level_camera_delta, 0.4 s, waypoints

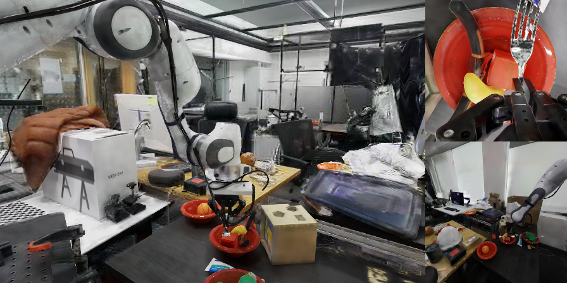R 43 447 791, 0 100 0, -100 0 7, 8. Camera 547, 0 20 98, 100 1 0

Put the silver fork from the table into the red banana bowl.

R500525501500500500493
